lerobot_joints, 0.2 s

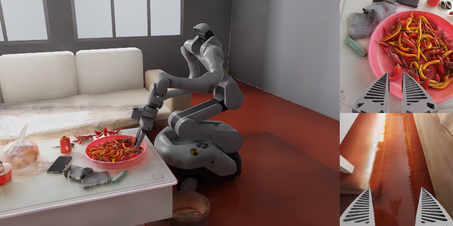R joints -67 0 -1 -102 -1 -54 0, 435 -228 -185, 51 0 -86, 2 -100 2, 119. L joints 11 59 28 -84 -83 78 19, 592 414 88, 38 -3 -93, -8 -100 0, 35. Base. Camera 948 1907 836, -33 -88 -34, -94 35 0
{"right_j1.pos": -67.2, "right_j2.pos": -0.5, "right_j3.pos": -0.9, "right_j4.pos": -101.8, "right_j5.pos": -0.9, "right_j6.pos": -53.7, "right_j7.pos": 0.2, "right_grip.pos": 99, "left_j1.pos": 10.7, "left_j2.pos": 59.3, "left_j3.pos": 28.5, "left_j4.pos": -83.6, "left_j5.pos": -82.7, "left_j6.pos": 78.3, "left_j7.pos": 19.0, "left_grip.pos": 29, "forward.pos": 0.0, "left.pos": 0.0, "turn_left.pos": 0.0}

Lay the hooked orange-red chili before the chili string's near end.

{"right_j1.pos": -67.2, "right_j2.pos": -0.5, "right_j3.pos": -0.9, "right_j4.pos": -101.8, "right_j5.pos": -0.9, "right_j6.pos": -53.7, "right_j7.pos": 0.2, "right_grip.pos": 99, "left_j1.pos": 10.7, "left_j2.pos": 59.5, "left_j3.pos": 30.5, "left_j4.pos": -83.9, "left_j5.pos": -79.8, "left_j6.pos": 76.9, "left_j7.pos": 15.7, "left_grip.pos": 30, "forward.pos": 0.0, "left.pos": 0.0, "turn_left.pos": 0.0}
